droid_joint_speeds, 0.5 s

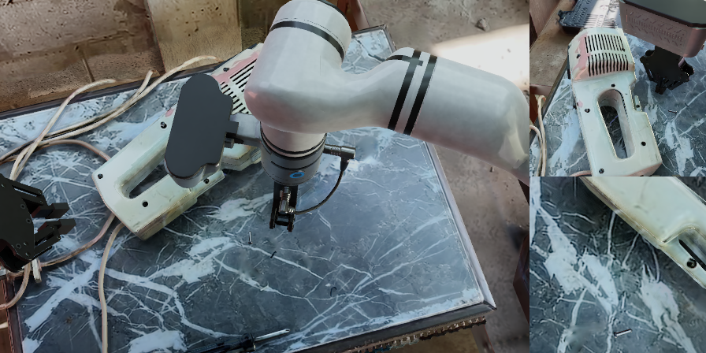R joints 85 87 -134 -59 -92 -89 170, 383 -76 8, 1 0 -100, 91 -42 1, 3. L joints -45 -64 97 73 69 87 -123, 387 148 129, 13 -66 -74, -98 -19 0, 13. Camera 119 21 790, 36 -10 -93, -26 -96 0

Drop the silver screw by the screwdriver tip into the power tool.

[-0.39, -0.46, 0.26, -0.75, 0.05, 0.24, 0.19, 1.00, 0.00, 0.00, 0.00, 0.00, 0.00, 0.00, 0.00, 0.81]
